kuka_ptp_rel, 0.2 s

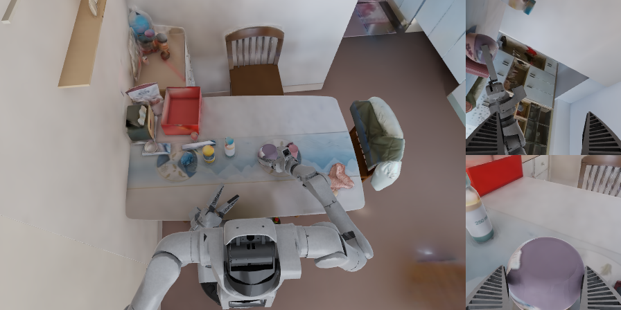R joints -83 -41 -3 -127 38 -53 3, 533 -169 73, 68 36 -64, 47 -88 0, 107. L joints 125 30 2 -116 -115 41 -39, 276 48 230, 71 -65 27, 12 49 87, 118. Camera -122 44 1322, 47 -1 -88, -4 -100 -1

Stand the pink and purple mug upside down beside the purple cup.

R: PTP_REL {A1 0.02, A2 -0.01, A3 -0.30, A4 0.43, A5 -0.26, A6 0.59, A7 0.12}
R: GRIP(67.3)
L: GRIP(119.6)
